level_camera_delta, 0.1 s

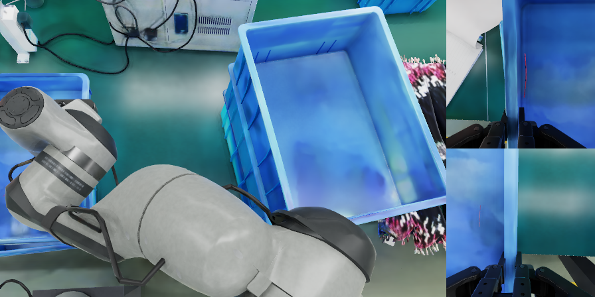R -248 868 205, 0 100 0, 100 0 6, 14. L -519 873 256, 0 100 0, 100 0 6, 14. Camera 1167, 9 96 28, 100 -9 0

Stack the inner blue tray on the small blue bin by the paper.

R481529493500502500486 L480526503501502500486
